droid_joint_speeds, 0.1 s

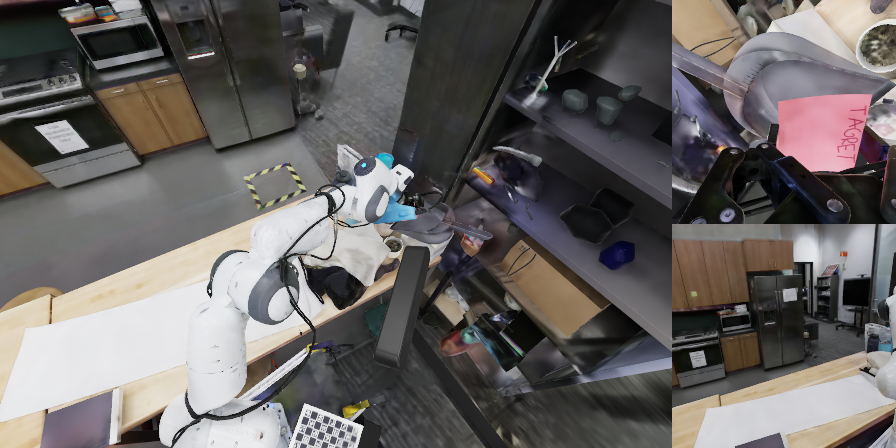R joints -46 39 -36 -83 -1 145 -21, 184 -805 286, -21 -54 -82, 69 51 -51, 70. Camera -149 -203 1116, 45 -35 -82, -62 -78 0

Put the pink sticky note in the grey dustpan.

[-0.05, 0.08, 0.00, 0.12, 0.02, -0.01, 0.01, 0.27]
